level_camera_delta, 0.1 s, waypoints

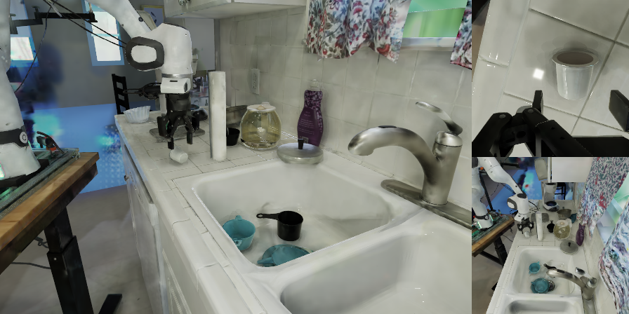R -175 305 893, -2 100 -2, 69 3 72, 68. Camera 367, 0 36 93, 100 0 0

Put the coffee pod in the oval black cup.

R493536508502498498499
